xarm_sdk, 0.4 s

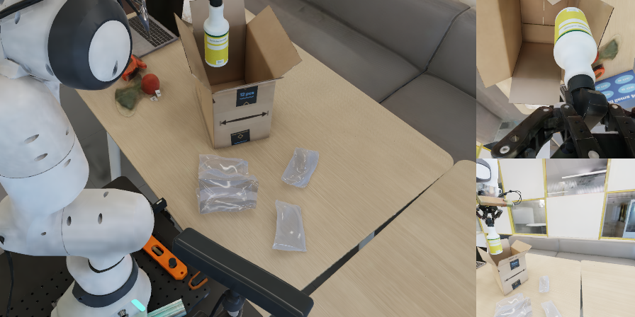R 585 296 564, 19 44 -88, -92 40 0, 30. Camera -40 -424 1098, 44 44 -78, 72 -70 1
arm.set_servo_cartesian([585.2, 296.4, 563.5, 180.0, 28.6, -113.3])
arm.set_gripper_position(292)

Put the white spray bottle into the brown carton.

arm.set_servo_cartesian([636.0, 327.0, 524.2, 180.3, 28.6, -120.7])
arm.set_gripper_position(0)
